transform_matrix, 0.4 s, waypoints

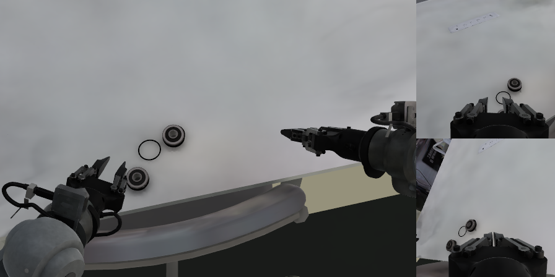R 462 -189 131, 53 56 -63, 12 -79 -60, 6. L 465 111 142, 65 -31 -69, -49 -87 -7, 29. Camera 119 26 1093, 35 -8 -93, -22 -98 0
right matrix: 0.836 0.125 0.535 0.462 -0.240 -0.793 0.560 -0.189 0.494 -0.596 -0.633 0.131; gripper: 0.006
left matrix: 0.576 -0.491 0.654 0.465 -0.384 -0.868 -0.314 0.111 0.722 -0.070 -0.688 0.142; gripper: 0.029

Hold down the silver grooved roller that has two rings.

right matrix: 0.921 -0.072 0.383 0.498 -0.364 -0.508 0.780 -0.088 0.138 -0.858 -0.494 0.065; gripper: 0.005
left matrix: 0.613 -0.703 0.360 0.512 -0.632 -0.710 -0.311 0.047 0.474 -0.037 -0.880 0.087; gripper: 0.028
